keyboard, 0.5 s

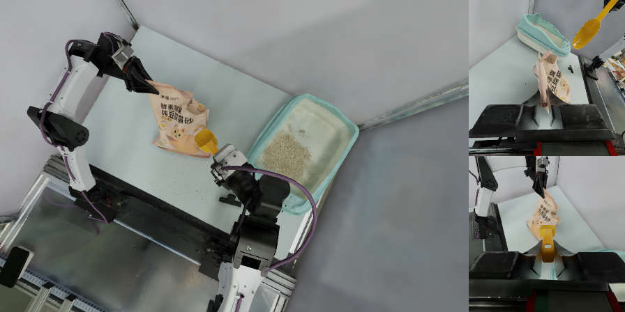R -36 517 59, -60 31 73, 77 -2 64, 21. L -280 691 326, 95 10 -28, -23 -37 -90, 12. Camera 907, 1 99 11, 100 -1 0

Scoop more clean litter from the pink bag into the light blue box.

R> x21 L> w1 x12
